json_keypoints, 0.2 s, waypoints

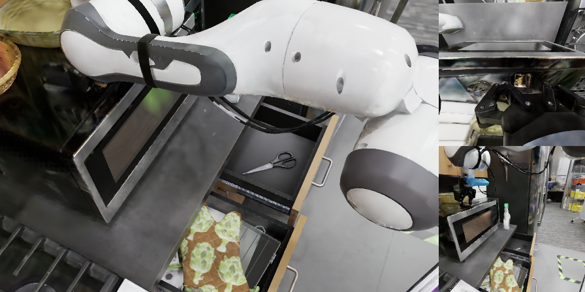R 746 269 327, 24 11 -97, -40 92 1, 66. Camera 144 437 964, 44 -34 -83, -61 -79 0
{"arm": {"points": [717.4, 255.9, 443.3, 762.6, 229.6, 327.1, 728.7, 308.4, 327.7]}}

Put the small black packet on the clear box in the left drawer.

{"arm": {"points": [719.4, 257.7, 441.8, 764.5, 230.4, 325.8, 730.7, 309.1, 325.8]}}
